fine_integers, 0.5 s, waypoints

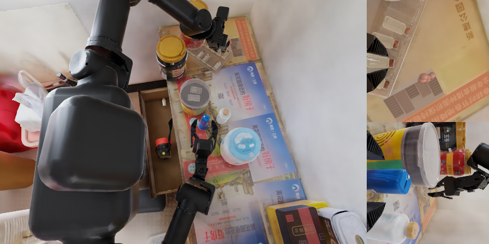R 318 178 74, 17 96 -20, 98 -17 0, 63. L 440 567 33, 27 27 -93, 91 -39 16, 17. Camera 208 -77 943, 2 29 -96, 100 -7 0
31805,17837,7371,-14975,-12622,-12234,6269,43967,56711,3282,-24937,-16988,-5851,1703

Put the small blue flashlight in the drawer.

31890,18024,7162,-14983,-12612,-12256,1570,44014,56693,3796,-24928,-17054,-5725,803
